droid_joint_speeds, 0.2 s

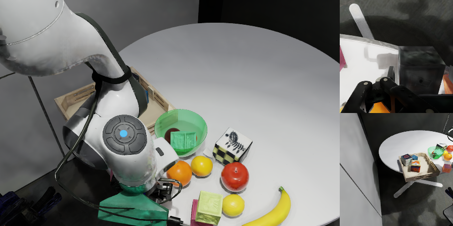R joints -8 26 -1 -142 77 172 -113, 422 -120 37, 18 10 -98, -47 88 1, 79. Camera 162 -402 746, 54 42 -73, 62 -79 0

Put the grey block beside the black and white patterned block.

[0.01, -0.08, 0.01, -0.08, 0.01, 0.01, 0.00, 0.11]
